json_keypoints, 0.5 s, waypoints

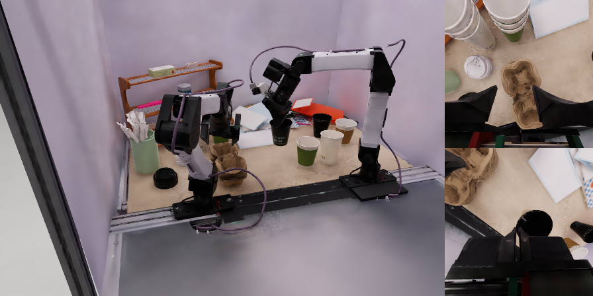R 209 -23 184, 32 27 -91, 73 -68 6, 4. L 232 192 128, 64 -18 -74, -32 -95 -4, 85. Camera -779 419 675, 85 -20 -49, -23 -97 -1
{"right": {"points": [170.4, -56.2, 292.8, 200.3, -15.3, 183.4, 217.6, -31.3, 184.7]}, "left": {"points": [154.9, 214.4, 217.2, 215.3, 142.6, 125.8, 248.9, 242.2, 130.2]}}

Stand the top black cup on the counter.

{"right": {"points": [114.1, 35.7, 253.2, 133.8, 83.3, 144.2, 153.4, 73.4, 145.7]}, "left": {"points": [183.6, 324.0, 193.0, 261.6, 263.7, 106.6, 271.9, 369.0, 107.2]}}
